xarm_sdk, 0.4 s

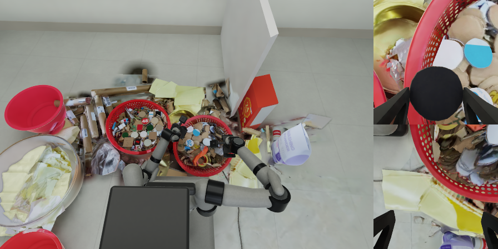R 295 -303 408, 1 0 -100, 100 1 1, 89. L 478 -37 311, 54 -33 -77, -53 -85 0, 53. Camera -131 -49 1504, 48 -1 -88, 0 -100 2
right.set_servo_cartesian([295.4, -303.5, 407.7, 179.5, -0.2, 90.4])
right.set_gripper_position(843)
left.set_servo_cartesian([478.3, -37.0, 310.6, -179.8, -39.3, -32.3])
left.set_gripper_position(500)

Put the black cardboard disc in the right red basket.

right.set_servo_cartesian([295.5, -303.5, 407.8, 179.5, -0.1, 90.4])
left.set_servo_cartesian([455.8, -76.1, 283.1, -179.7, -38.7, -38.3])
left.set_gripper_position(360)
